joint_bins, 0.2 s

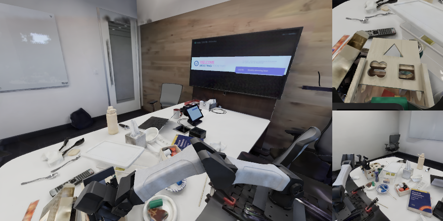R joints 49 164 137 -22 44 40, 486 416 128, 83 -10 -54, -12 -99 0, 56. Camera 87 534 648, 62 -71 -34, -75 -66 3

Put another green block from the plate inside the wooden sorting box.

128 128 127 129 128 128 54
